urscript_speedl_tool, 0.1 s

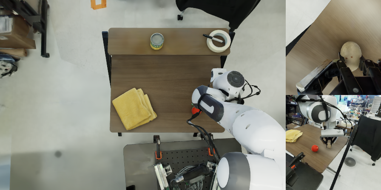R 355 1078 181, 0 100 0, -73 0 -69, 30. Camera 1095, 0 99 16, 100 0 0

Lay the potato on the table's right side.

speedl(in_tool([0.000, 0.000, 0.000, 0.00, 0.00, 0.00]), a=5)
rq_move(236)
